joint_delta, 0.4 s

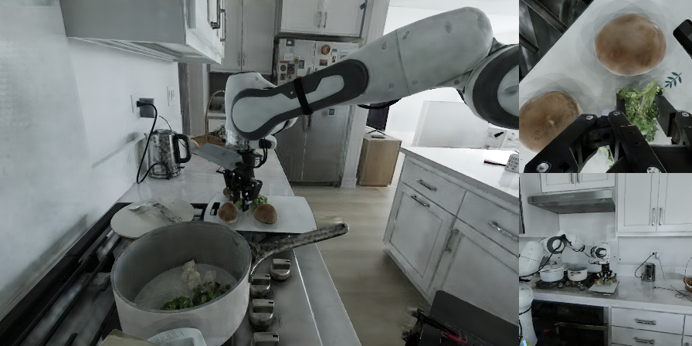R joints 17 26 -7 -87 2 113 103, 673 132 73, 0 -1 -100, 100 -7 0, 32. Camera 225 584 408, 61 -71 -35, -75 -66 5

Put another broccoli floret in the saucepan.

R497487497612503371498480
